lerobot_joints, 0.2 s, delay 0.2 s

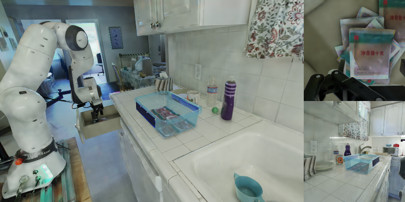R joints 24 34 21 -131 -43 168 123, 327 426 -112, 5 13 -99, 64 76 13, 87. Camera 156 -695 438, 47 79 -38, 84 -53 -7
{"j1.pos": 24.1, "j2.pos": 33.7, "j3.pos": 20.9, "j4.pos": -131.3, "j5.pos": -43.1, "j6.pos": 168.0, "j7.pos": 123.1, "grip.pos": 99}

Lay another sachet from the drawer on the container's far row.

{"j1.pos": 27.9, "j2.pos": 38.1, "j3.pos": 16.9, "j4.pos": -128.2, "j5.pos": -45.6, "j6.pos": 169.8, "j7.pos": 125.4, "grip.pos": 100}
